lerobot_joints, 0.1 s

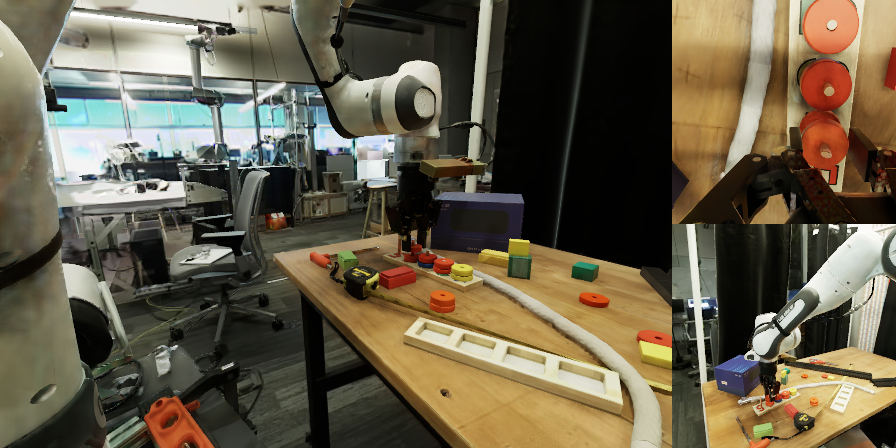R joints 9 24 0 -111 1 134 -73, 612 105 48, 0 -1 -100, -99 14 0, 36. Camera 63 -302 246, 62 75 -22, 76 -65 -3
{"j1.pos": 9.5, "j2.pos": 24.4, "j3.pos": 0.3, "j4.pos": -110.8, "j5.pos": 0.5, "j6.pos": 134.5, "j7.pos": -72.7, "grip.pos": 43}

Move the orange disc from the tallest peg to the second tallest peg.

{"j1.pos": 9.4, "j2.pos": 24.9, "j3.pos": 0.2, "j4.pos": -111.3, "j5.pos": 0.6, "j6.pos": 135.7, "j7.pos": -72.9, "grip.pos": 0}
